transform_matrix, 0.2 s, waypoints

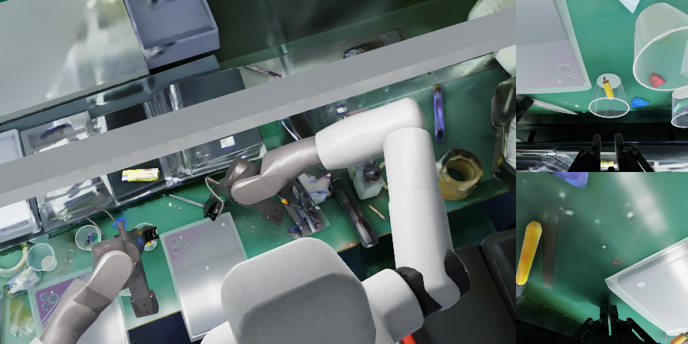R 431 -30 14, 29 29 -91, -68 73 1, 3. L 417 134 99, 47 -19 -86, 26 96 -7, 17. Camera -58 94 1329, 36 -19 -92, -47 -88 0
right matrix: -0.668 -0.684 0.295 0.431 -0.622 0.730 0.285 -0.030 -0.410 0.007 -0.912 0.014; gripper: 0.003
left matrix: -0.844 0.258 0.470 0.417 0.189 0.963 -0.190 0.134 -0.502 -0.071 -0.862 0.099; gripper: 0.017

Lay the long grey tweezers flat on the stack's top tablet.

right matrix: -0.668 -0.684 0.295 0.431 -0.621 0.730 0.285 -0.030 -0.410 0.007 -0.912 0.016; gripper: 0.000
left gripper: 0.016
